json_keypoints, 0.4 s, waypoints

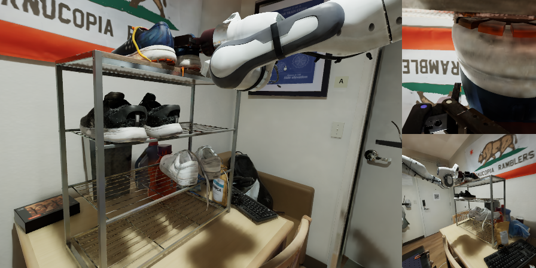R 704 -17 712, 100 -8 1, 8 100 -4, 87. Camera 191 497 541, 62 -77 -16, -77 -63 6
{"arm": {"points": [584.6, -7.6, 710.8, 700.1, -70.1, 713.6, 708.3, 36.3, 709.5]}}

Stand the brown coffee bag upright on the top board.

{"arm": {"points": [492.3, -5.9, 703.6, 607.3, -69.3, 704.2, 616.4, 37.1, 700.5]}}
